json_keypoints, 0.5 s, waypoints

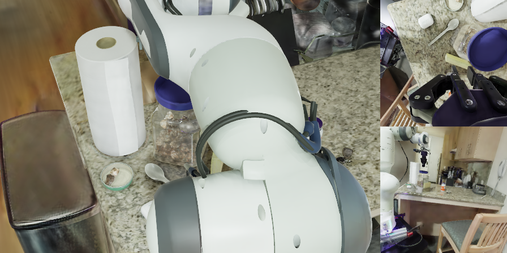R 510 272 267, 2 -2 -100, 87 49 1, 24. Camera -206 -4 907, 66 27 -70, 38 -93 0
{"arm": {"points": [508.1, 273.8, 387.0, 491.2, 260.9, 266.9, 529.6, 282.3, 267.2]}}

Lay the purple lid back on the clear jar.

{"arm": {"points": [501.8, 268.8, 387.9, 483.0, 257.4, 267.9, 521.4, 279.9, 268.0]}}
